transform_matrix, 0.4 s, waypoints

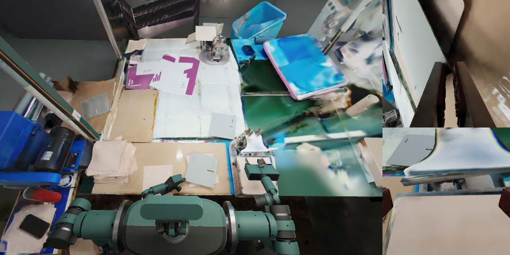R 322 -420 203, 79 0 -61, -1 -100 -2, 86. L 241 -10 27, 37 -68 -63, -35 53 -77, 5. Camera 18 -36 1186, 46 -2 -89, 1 -100 2
right matrix: 0.609 -0.012 0.793 0.322 -0.020 -1.000 0.000 -0.420 0.793 -0.016 -0.609 0.203; gripper: 0.086
left matrix: -0.858 -0.354 0.373 0.241 -0.513 0.525 -0.679 -0.010 0.045 -0.774 -0.632 0.027; gripper: 0.005

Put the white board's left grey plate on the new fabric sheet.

right matrix: 0.610 -0.012 0.793 0.321 -0.020 -1.000 0.000 -0.420 0.792 -0.016 -0.610 0.203
left matrix: -0.856 -0.358 0.372 0.240 -0.514 0.524 -0.679 -0.008 0.048 -0.773 -0.633 0.026; gripper: 0.019
